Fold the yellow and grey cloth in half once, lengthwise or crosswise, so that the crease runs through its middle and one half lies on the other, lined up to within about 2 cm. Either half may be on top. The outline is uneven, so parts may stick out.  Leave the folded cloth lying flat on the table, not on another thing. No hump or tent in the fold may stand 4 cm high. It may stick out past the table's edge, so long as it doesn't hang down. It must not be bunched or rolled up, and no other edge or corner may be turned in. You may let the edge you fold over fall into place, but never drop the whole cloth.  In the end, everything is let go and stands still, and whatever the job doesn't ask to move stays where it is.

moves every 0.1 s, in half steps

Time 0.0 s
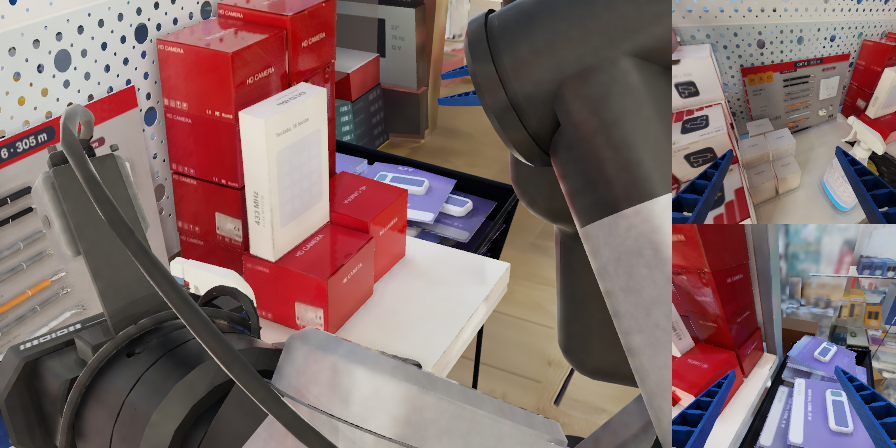C528 R538605547405527515515499599101e629588475 L457576356442526577580498561101e551585320

R495508471504492493494
R486516442507484488494
R485520429507480485500
R487522431508482484494
R487522431508482484494
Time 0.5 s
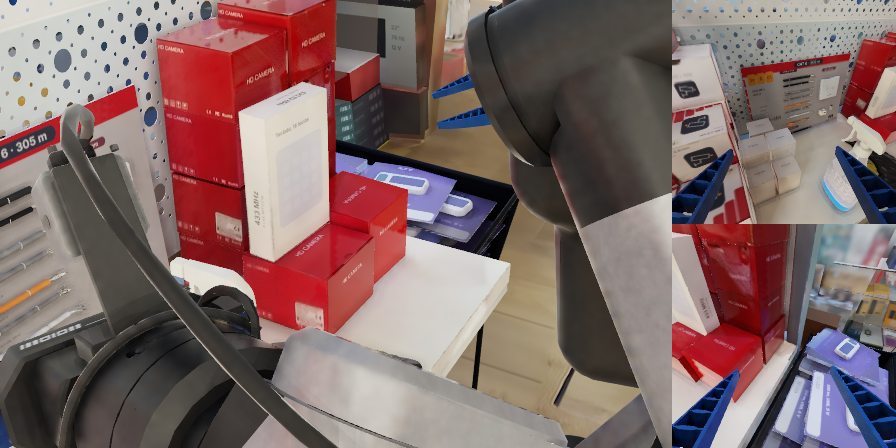C528 R535609533407537504501491600092e632587472 L457576356442526577580498561101e551585320

R485520429507480485500
R485520429508480484493
R485518429509480485494
R487518431508480486500
R487520431507480485494
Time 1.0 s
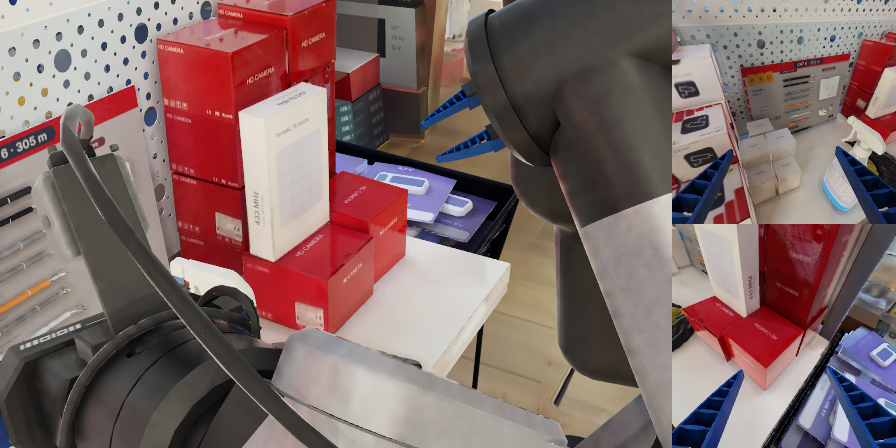C528 R531614515414550492483485597083e634585471 L457576356442526577580498561101e551585320

R486520428508480484494
R485518429508480484500
R485518429507480485493
R485518429508480486493
R485516429508480486500
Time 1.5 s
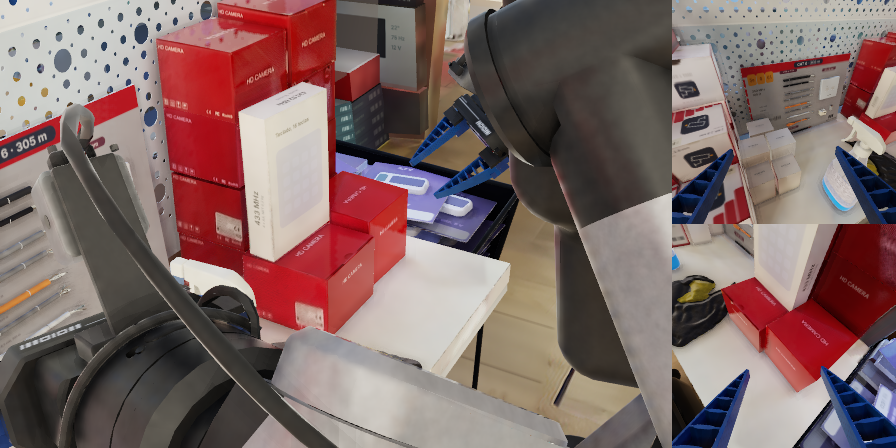C528 R528620498424563483465483592072e634584473 L457576356442526577580498561101e551585320

R483516428508480486494
R483516428508480486494
R482514430508478486500
R482514430508478486494e477504545
R480514429508480486494e470502552
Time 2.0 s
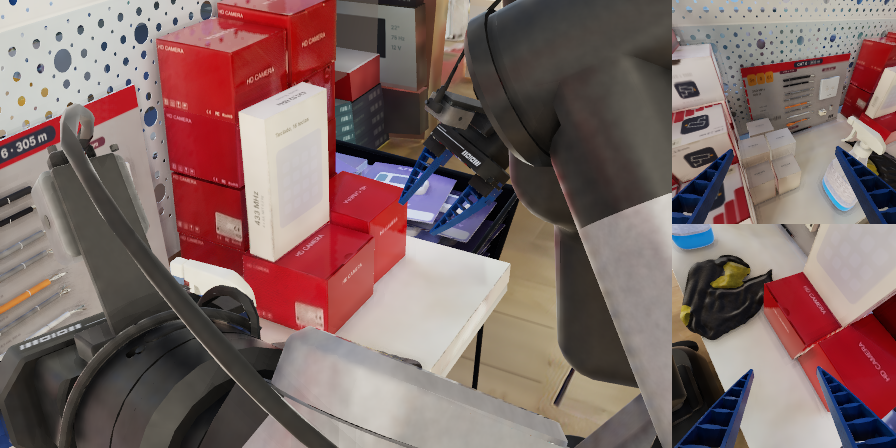C528 R524625480437574476448483583063e629586480 L457576356442526577580498561101e551585320

R483514428508478486500
R483514428508478486493
R482514430508478486494e441512550
R480512429507478488500e433508555
R484516431510478487494
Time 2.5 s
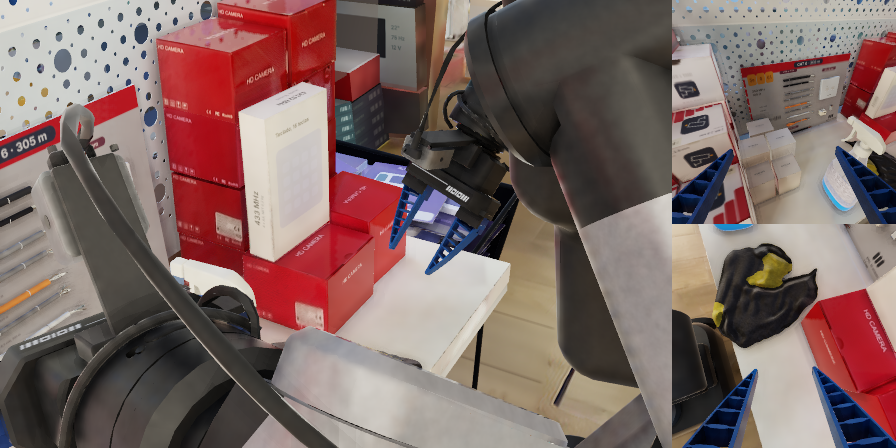C528 R521630463453584472432485572054e614589491 L457576356442526577580498561101e551585320

R482516430508478486494
R480514429507478488500e402508536
R479514431507480488493e390482564
R483518436511478486494
R484514443512478488500
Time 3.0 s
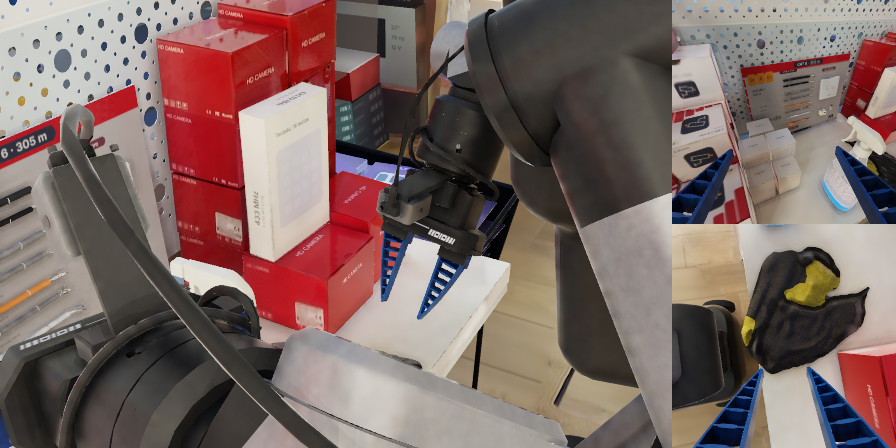C528 R517635445470591471419491558044e590589500 L457576356442526577580498561101e551585320

R487506464506486494500e418474529
R489506472506490494494e434478516
R492510474507490493494
R491506469503488495500
R492506474503492495500e450482502
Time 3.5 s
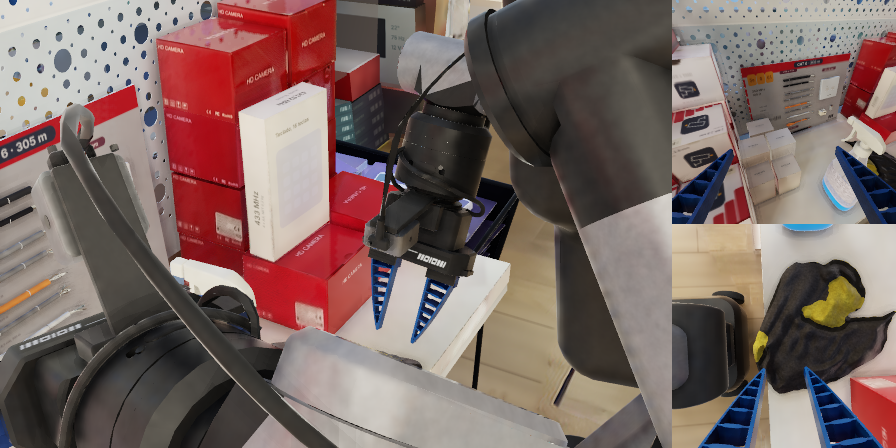C528 R515637437478593472414495550039e573585502 L457576356442526577580498561101e551585320

R494506480503494495500e451476507
R492502486504494498500
R495502490
R497502489501496498500e469476509
R497504489e463468515
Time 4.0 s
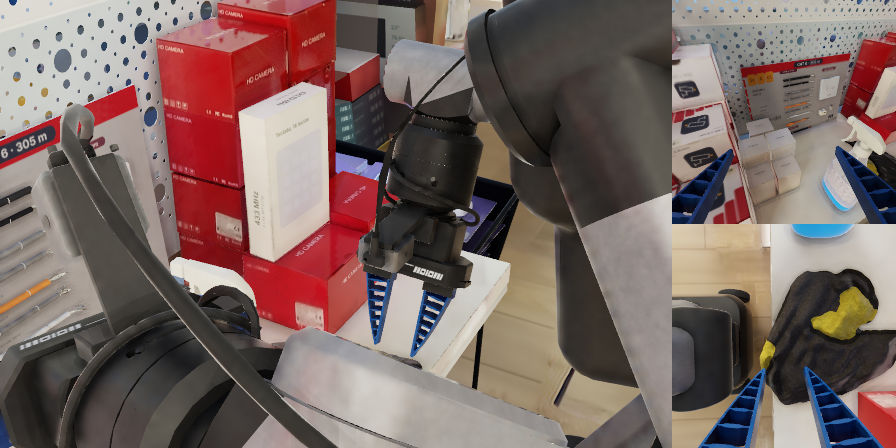C528 R515638433481594472412497547039e564581503 L457576356442526577580498561101e551585320

R495504497506496499500
R496504495504496498500
R497500493e474474508
Re479474511
R499500506
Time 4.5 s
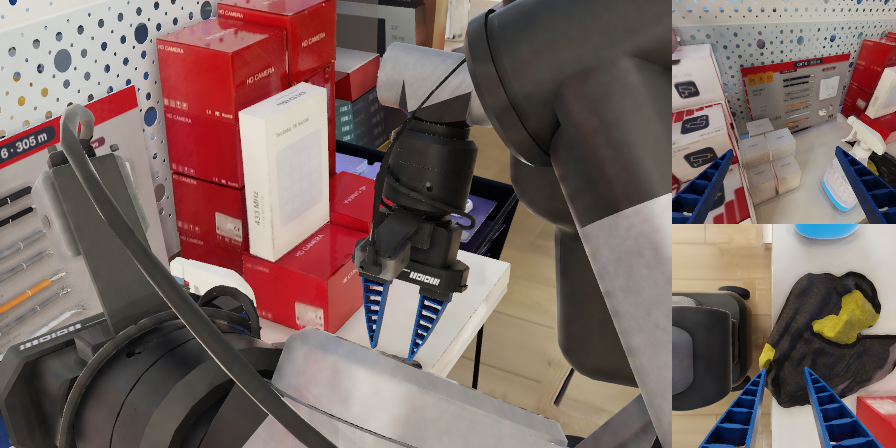C528 R514638432483595474411497546039e559576504 L457576356442526577580498561101e551585320

hold
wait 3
R500522488
R501538479
R508534479e484496492
R506528483e479486499
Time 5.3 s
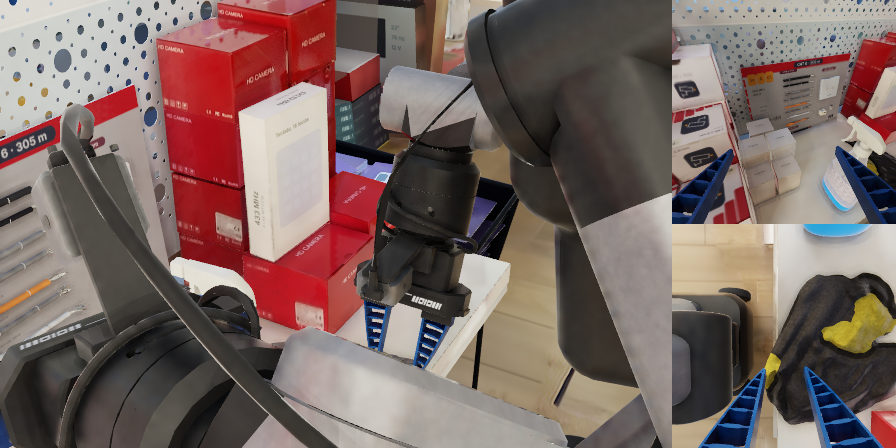C528 R514644428483595473411497546039e558577503 L457576356442526577580498561101e551585320

R500528493
R501526491
R503520488
R504514490e484490499
R503512495e482484503
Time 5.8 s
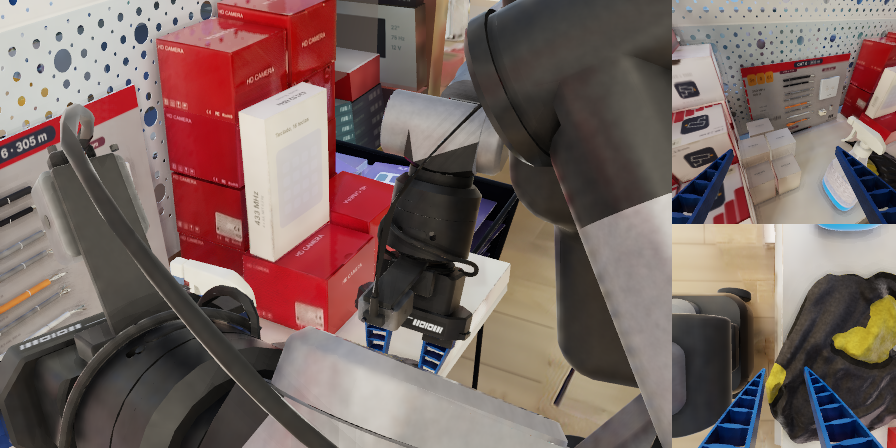C528 R515649426483595473411497546039e555577501 L457576356442526577580498561101e551585320

R498512503
R500514504
R499512502
R502512501
R501512498e491492499
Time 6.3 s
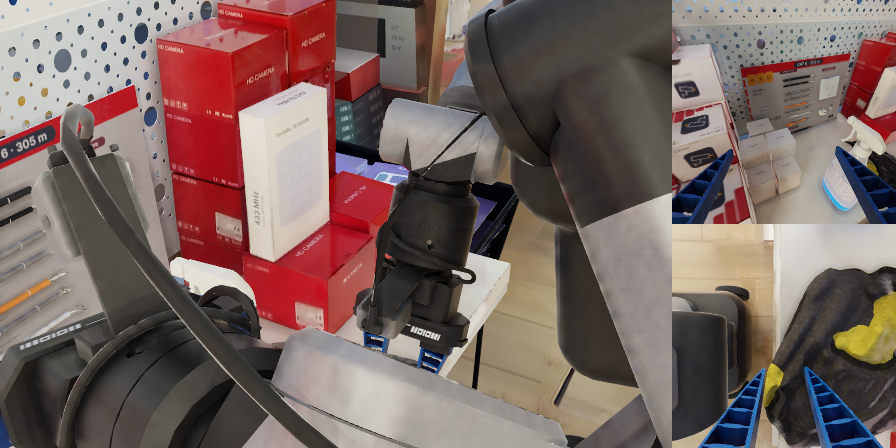C528 R514651426483595474411496546039e555576502 L457576356442526577580498561101e551585320

R501508498500500500461e490492501
R499502502500500500461
R500500500500500500477
R501500503501500498491
R499500502501500498491
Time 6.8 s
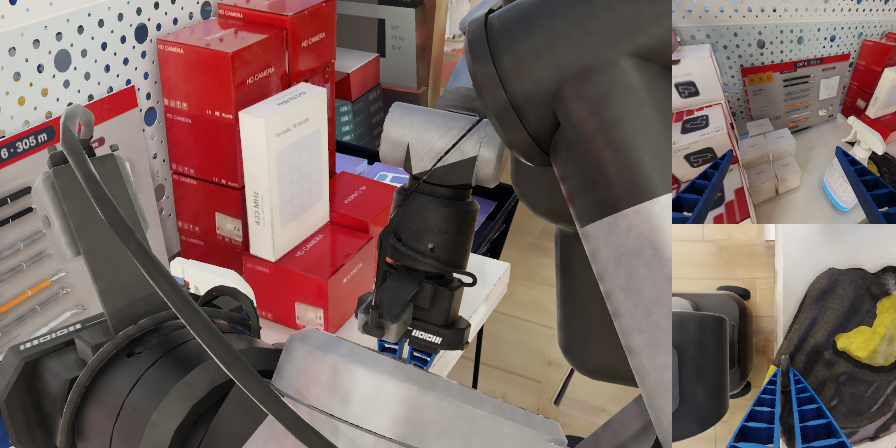C528 R515652426483595474411497546009e554575502 L457576356442526577580498561101e551585320

R497502501500500500491
R498500499
hold
hold
hold
R496466502502500501491
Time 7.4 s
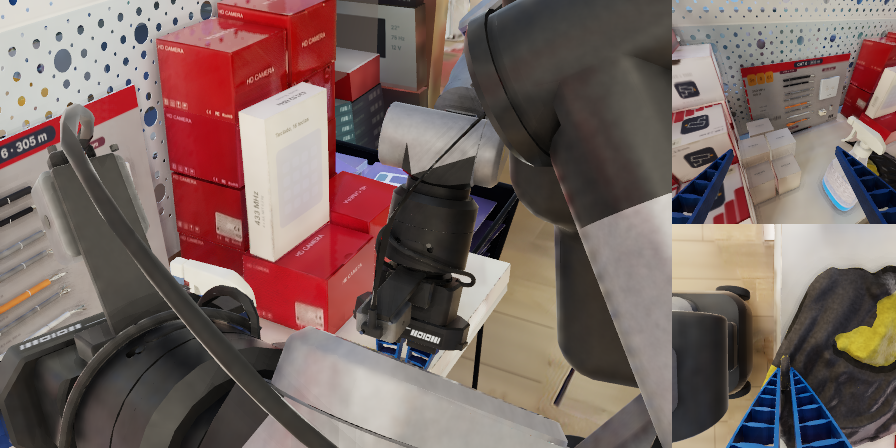C528 R515651426483595474411497546009e553574502 L457576356442526577580498561101e551585320

R491430504
R470416507504500505491
R459420512506498506491
R448428512506498506491e452432506
R438436516506498506491e451424503
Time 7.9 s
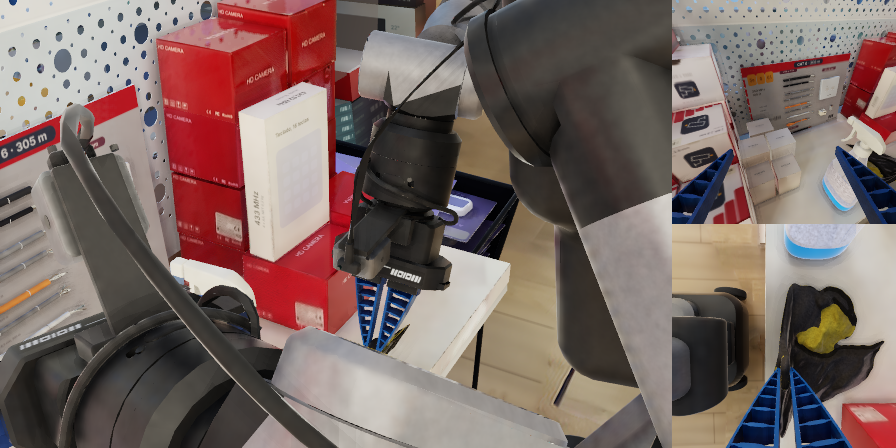C528 R507633428482596477411494545009e544563503 L457576356442526577580498561101e551585320

R430450525507498507491
R430462525507498507491
R449476518506500506491
R447486517507500504491e476456492
R440492521507498504491e474454489
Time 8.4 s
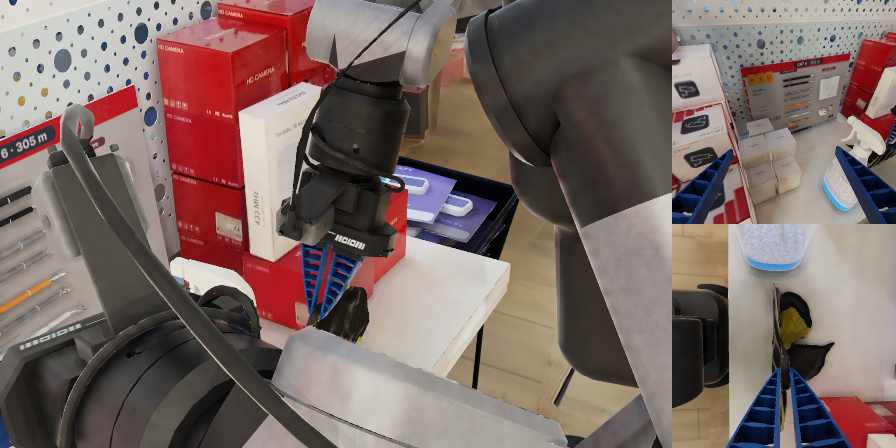C528 R492626434479596482410488543009e538553502 L457576356442526577580498561101e551585320

R446492523509500505491
R451504522507500504491
R444516526509500505491
R455514524507502504491
R460524520508500503491
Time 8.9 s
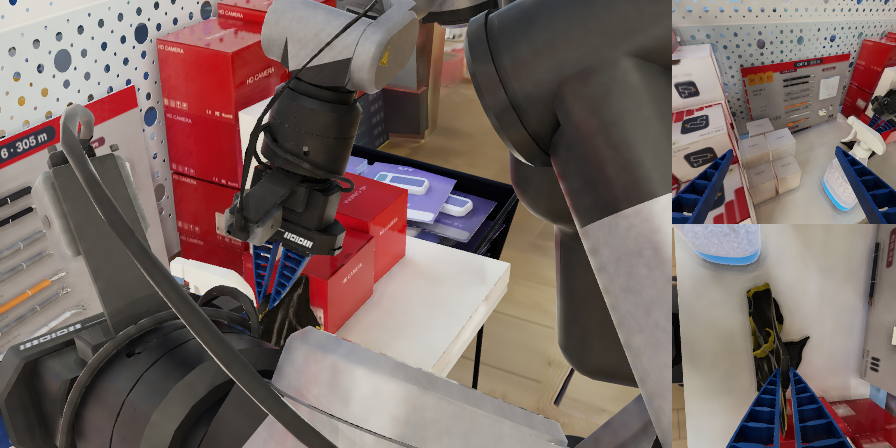C528 R479628440475596489411481542009e534550499 L457576356442526577580498561101e551585320

R452536524510500504491e486502477
R461532521507502504491e488502481
R468536518507502504491
R470544514509502505491
R477546514508502503491
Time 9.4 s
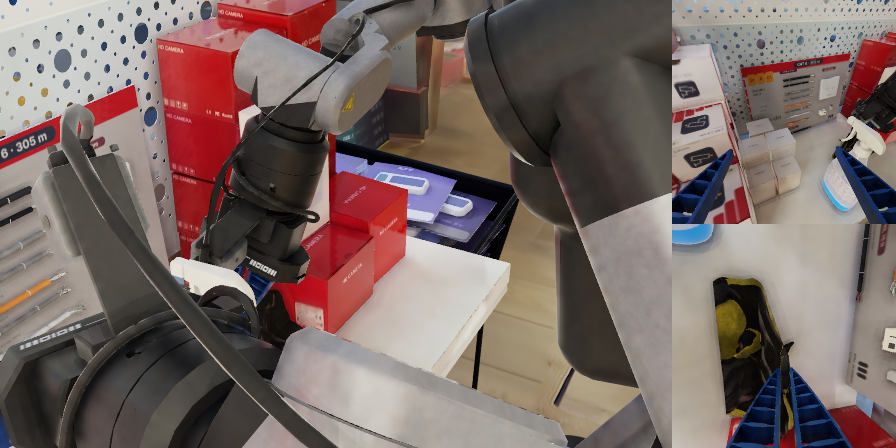C528 R469638445470595496413475542009e532552493 L457576356442526577580498561101e551585320

R490526505
R495524504503500502491
R493528503
R498530503504500500491
R496522502
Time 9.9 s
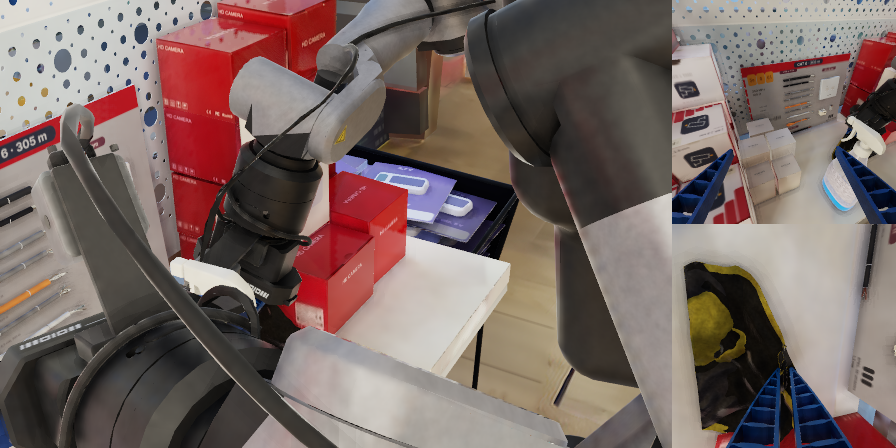C528 R467644446469595499413472541009e531555490 L457576356442526577580498561101e551585320

R500518500503500499491
R499516502
R499514502502500501491
R499512502
R499512502502502501491
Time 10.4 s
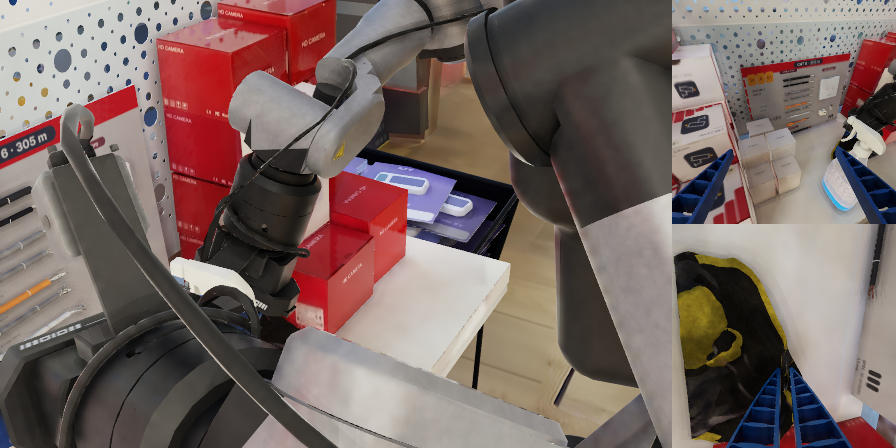C528 R466647446468595501414471541009e531557489 L457576356442526577580498561101e551585320

R497514501
R500510500
R502506501
R500502500
hold
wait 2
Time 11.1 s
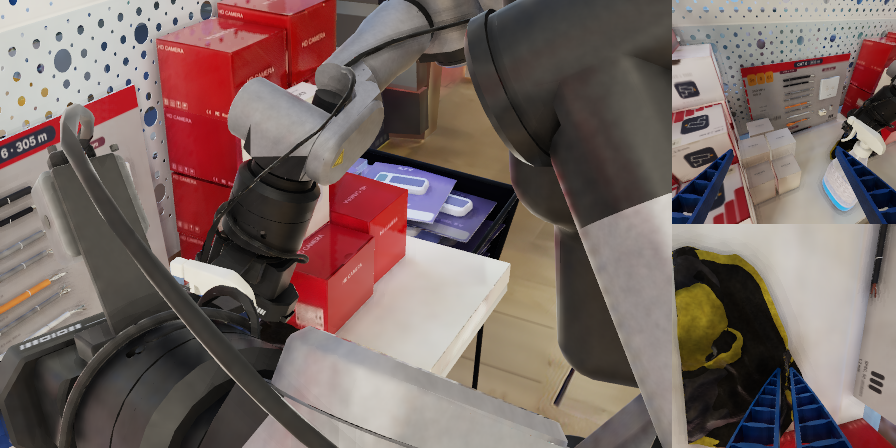C528 R466648446468595501414471541009e531558488 L457576356442526577580498561101e551585320

R501502498502498501514
R501502498502500501510
R501500498500500500506
hold
hold
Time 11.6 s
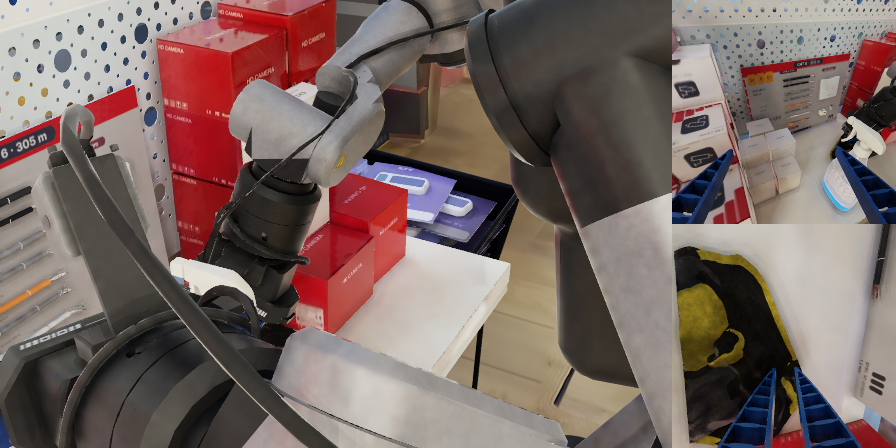C528 R466648446468595502414470541018e531558488 L457576356442526577580498561101e551585320

hold
R499496502500500500519
R501492503500500500519
R507464500500500500511
R513440494
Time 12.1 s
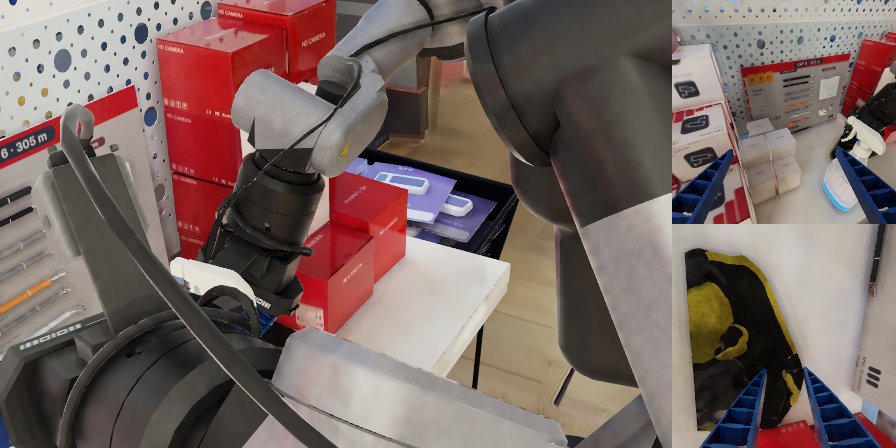C528 R468644446469595502414471541037e532556490 L457576356442526577580498561101e551585320

R533426485489500495500
R557426481477500491500
R569426484474500489500
R574428482472500488500
R541458490484502492500
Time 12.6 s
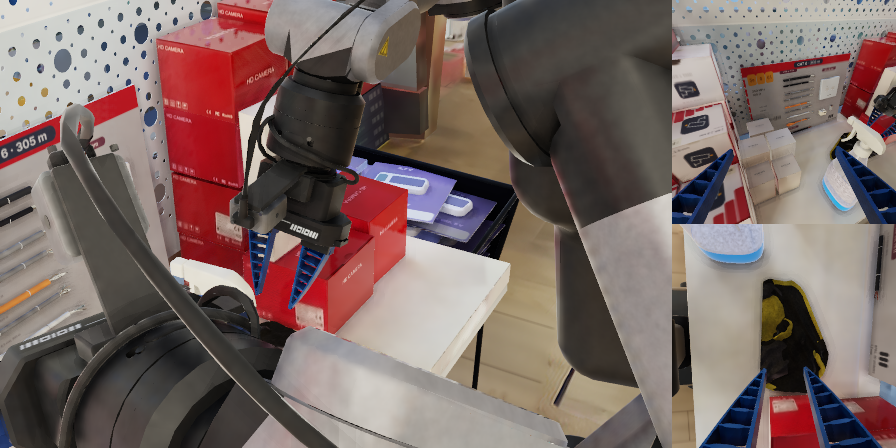C528 R483626441477596483412487545037e537548503 L457576356442526577580498561101e551585320

R510488499
R503500499
hold
hold
hold
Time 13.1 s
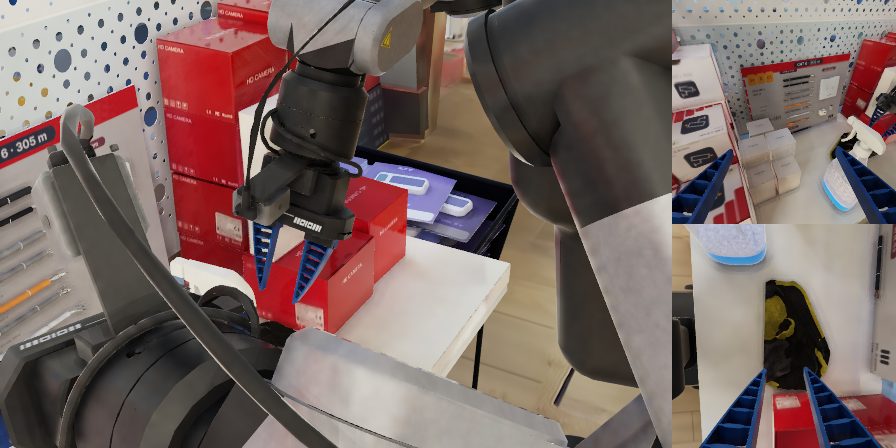C528 R484626441478596482412488546037e538548504 L457576356442526577580498561101e551585320

hold
hold
hold
hold
hold
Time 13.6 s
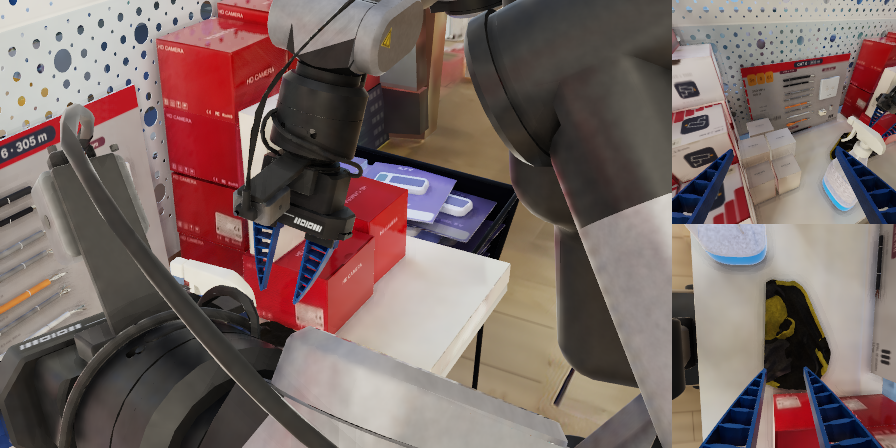C528 R484626441478596482412488546037e538548504 L457576356442526577580498561101e551585320

hold
hold
hold
hold
hold
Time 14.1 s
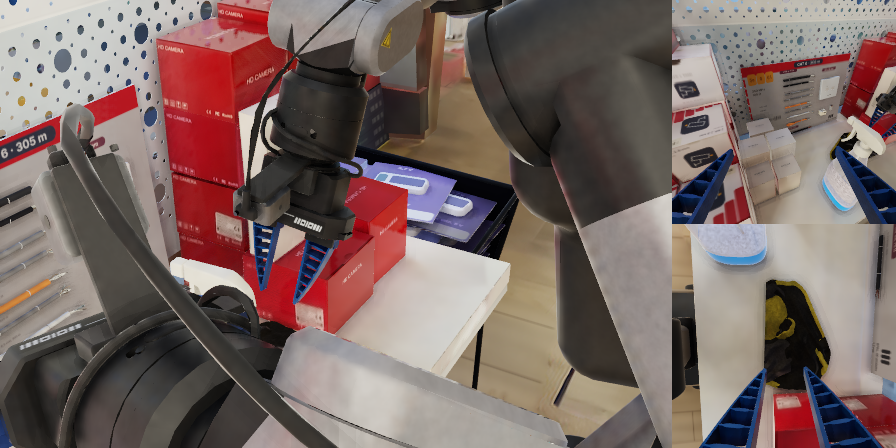C528 R484626441478596482412488546037e538548504 L457576356442526577580498561101e551585320

done
